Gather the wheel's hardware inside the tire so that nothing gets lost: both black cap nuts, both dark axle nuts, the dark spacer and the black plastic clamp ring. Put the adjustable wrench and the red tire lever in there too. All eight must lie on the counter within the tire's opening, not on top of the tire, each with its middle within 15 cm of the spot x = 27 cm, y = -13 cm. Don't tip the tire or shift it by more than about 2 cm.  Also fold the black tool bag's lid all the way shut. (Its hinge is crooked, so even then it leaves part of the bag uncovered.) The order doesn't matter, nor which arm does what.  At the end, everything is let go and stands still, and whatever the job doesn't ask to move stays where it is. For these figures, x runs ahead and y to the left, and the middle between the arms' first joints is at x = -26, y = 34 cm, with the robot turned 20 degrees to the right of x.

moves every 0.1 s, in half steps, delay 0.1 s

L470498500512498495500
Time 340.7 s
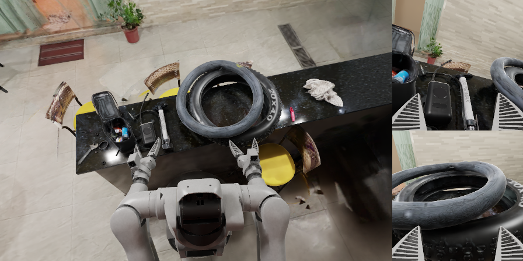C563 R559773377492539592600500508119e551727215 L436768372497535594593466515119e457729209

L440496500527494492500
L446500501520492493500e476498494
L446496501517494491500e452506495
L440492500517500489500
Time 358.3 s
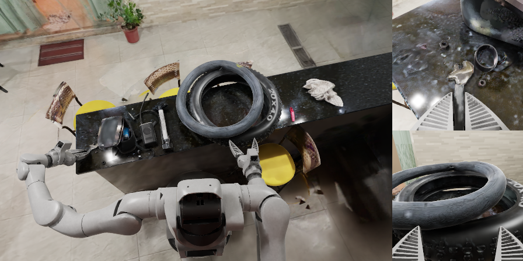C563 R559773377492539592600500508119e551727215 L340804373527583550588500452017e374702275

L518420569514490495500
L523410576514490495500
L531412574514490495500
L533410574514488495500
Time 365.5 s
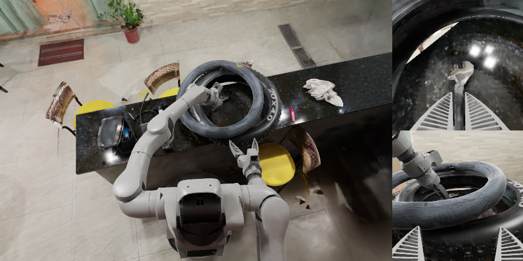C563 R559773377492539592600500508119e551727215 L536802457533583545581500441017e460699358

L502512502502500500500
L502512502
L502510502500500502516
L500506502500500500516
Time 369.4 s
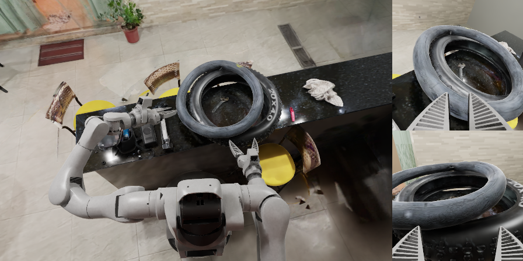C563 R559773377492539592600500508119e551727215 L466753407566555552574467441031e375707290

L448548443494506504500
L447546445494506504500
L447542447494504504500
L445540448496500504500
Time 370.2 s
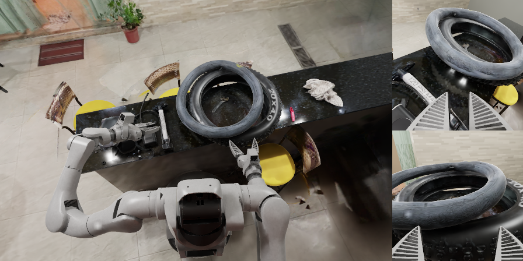C563 R559773377492539592600500508119e551727215 L444763389564560548574470439031e376712268

L445530450498498504500
L447528449496498504500
L445526450496498506500
L445524448498498506500
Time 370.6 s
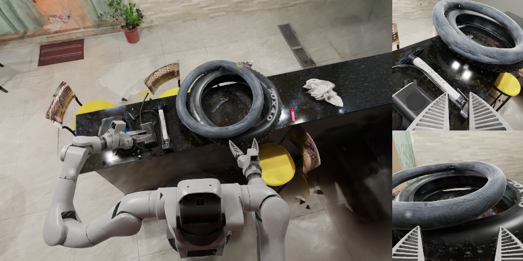C563 R559773377492539592600500508119e551727215 L432768380561563548576473441031e377711257

L445524448498498506500
L447524449498496506500
L445522448497498508500
L443522448497498508500
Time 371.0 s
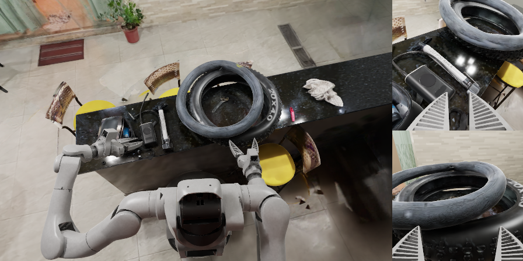C563 R559773377492539592600500508119e551727215 L421771371557566549578476441031e380710248

L443522450497498510500
L439524454497498510500
L437524456497500510500
L435524458497498510500e508462470
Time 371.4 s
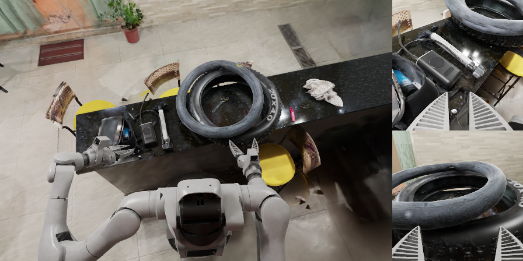C563 R559773377492539592600500508119e551727215 L410775362552571548579481442031e382706240

L432524464497498512500e504458476
L432530464495500512500
L430530467495500512500
L427528477497500512500
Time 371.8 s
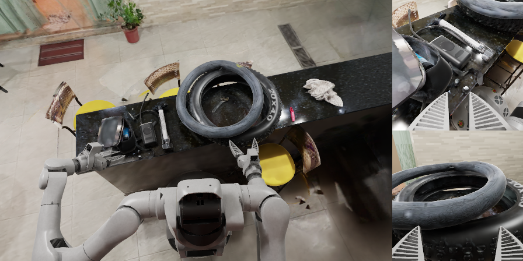C563 R559773377492539592600500508119e551727215 L397780356546575547580487442031e382700237

L427526483499500512500e494468504
L429526485499500512500e492464507
L429532487497500512500
L426532493497500512500
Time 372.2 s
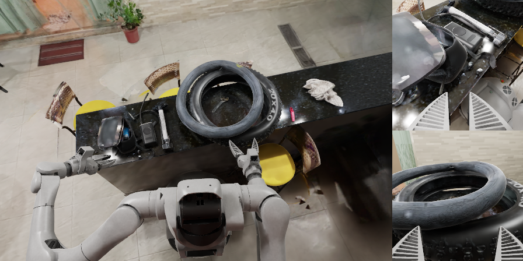C563 R559773377492539592600500508119e551727215 L383785354540579546581493442031e381696238

L436528496499500510500
L456518497500500506500e491476517
L464514500500500506500e491472519
L466516498498502506500
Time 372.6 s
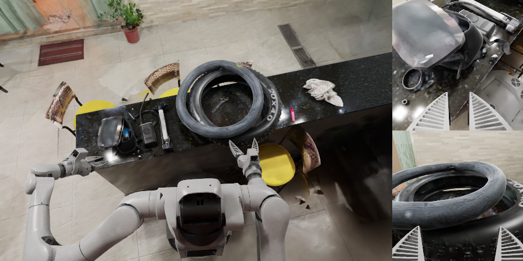C563 R559773377492539592600500508119e551727215 L374789353536581546581497442031e380694242

L468514498498502506500
L474512498
L480510499
L482508499500500504500e495482512
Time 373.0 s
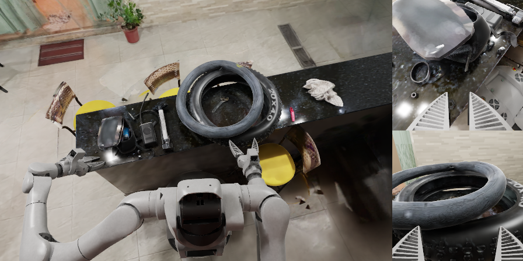C563 R559773377492539592600500508119e551727215 L369791354535582545581498441031e379692244

L484506499e495480512
L486508495
L484506499
L486506501
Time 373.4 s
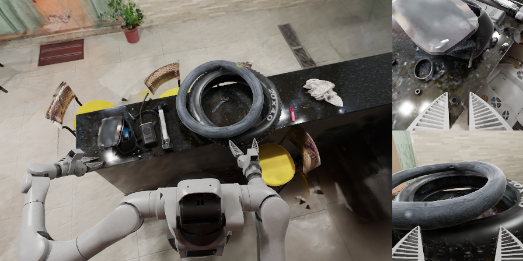C563 R559773377492539592600500508119e551727215 L366792354534583545581500441031e378690246

L490504499500500502500
L494502500e498488506
L496502500e498488506
hold
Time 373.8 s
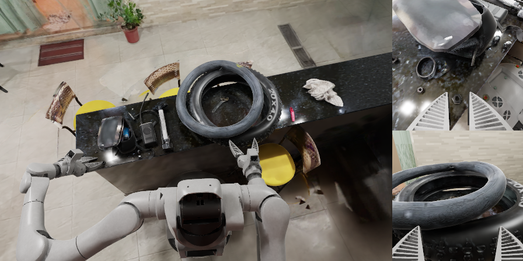C563 R559773377492539592600500508119e551727215 L366793354533583545581500441031e378689247

L496500500
L496498500
L496498500
hold
hold
